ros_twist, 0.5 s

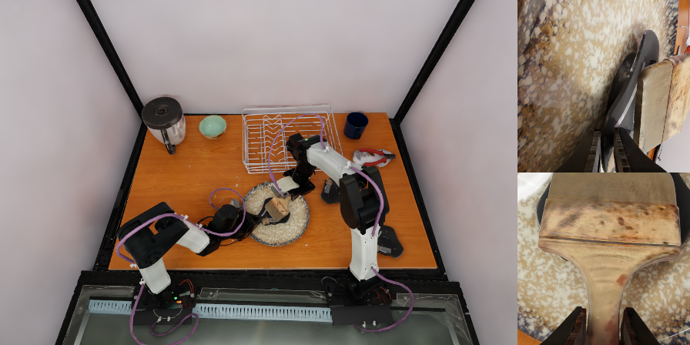R 318 -119 70, -18 23 -96, 84 55 -3, 18. L 246 2 23, 45 -72 -53, 28 -44 85, 7. Camera -155 -12 967, 54 1 -84, -1 -100 -2

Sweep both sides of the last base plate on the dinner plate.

right_twist: {linear: {x: 0.034, y: -0.076, z: 0.001}, angular: {x: 0.01, y: 0.01, z: -0.24}}
right_gripper: {position: 0.000}
left_twist: {linear: {x: -0.001, y: 0.002, z: 0.000}, angular: {x: 0.00, y: 0.00, z: 0.00}}
left_gripper: {position: 0.004}
